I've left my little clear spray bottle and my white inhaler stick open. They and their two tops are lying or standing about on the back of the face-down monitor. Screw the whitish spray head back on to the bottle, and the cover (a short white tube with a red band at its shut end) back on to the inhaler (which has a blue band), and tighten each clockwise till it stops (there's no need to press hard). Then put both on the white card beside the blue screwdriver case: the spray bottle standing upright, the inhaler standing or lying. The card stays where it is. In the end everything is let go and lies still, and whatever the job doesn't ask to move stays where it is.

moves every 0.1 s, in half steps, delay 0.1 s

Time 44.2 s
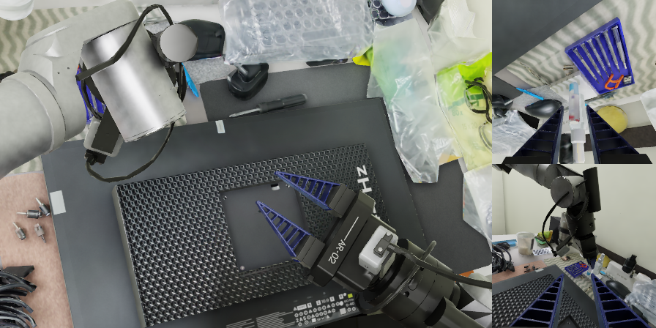C564 R561664303413501550548475584040e658625221 L523697351510590542403500523035e474613272

hold
hold
L500486497
L499474493
L500456490
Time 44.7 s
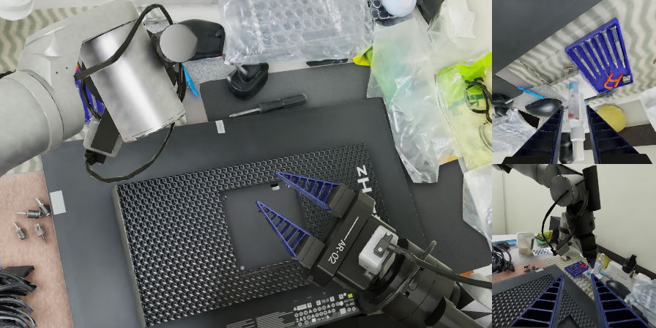C564 R561664303413501550548475584040e658625221 L522695351510590542403500523035e472611272

L500444487
L501434489
L501432489e478490495
L502444493e485498494
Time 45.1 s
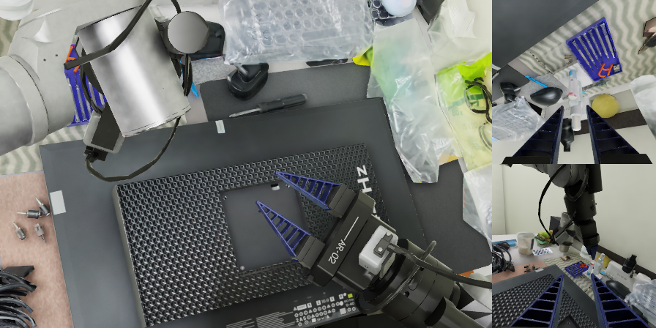C564 R561664303413501550548475584040e658625221 L521682348510590542403500523035e467607272

L502460493
L501480494
L503492500
hold
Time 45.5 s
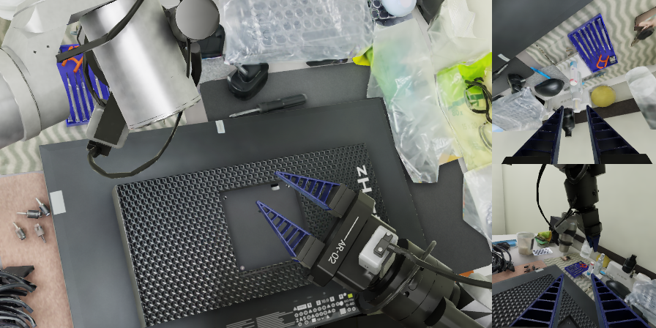C564 R561664303413501550548475584040e658625221 L522677347510590542403500523035e465607272

hold
hold
hold
hold
